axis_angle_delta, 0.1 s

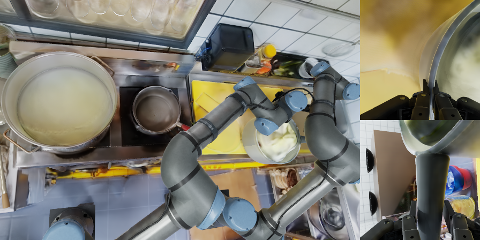R 279 -811 168, -84 27 -47, 47 -6 -88, 36. L 396 -528 163, 5 -24 -97, -73 -67 12, 5. Camera 147 190 1036, 26 -32 -91, -9 -95 31

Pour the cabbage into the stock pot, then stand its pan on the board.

right position: -1.4 2.3 2.1; rotation: -0.10 -0.71 -0.70 7.2; gripper: 0.0
left position: 1.1 1.0 3.6; rotation: -0.19 -0.73 -0.66 7.5; gripper: 0.0
